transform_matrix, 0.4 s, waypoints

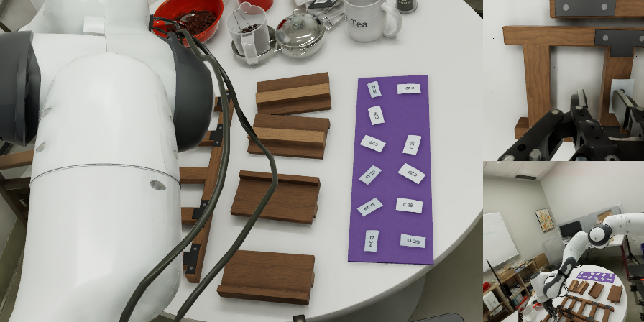R 753 134 47, 3 1 -100, -95 31 -2, 34. Camera -84 -175 853, 61 10 -79, -15 -96 -23
matrix: -0.313 -0.949 0.028 0.753 -0.950 0.313 0.008 0.134 -0.017 -0.024 -1.000 0.047; gripper: 0.034

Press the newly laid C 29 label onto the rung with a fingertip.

matrix: -0.313 -0.949 0.026 0.754 -0.950 0.313 0.004 0.135 -0.012 -0.023 -1.000 0.046; gripper: 0.033
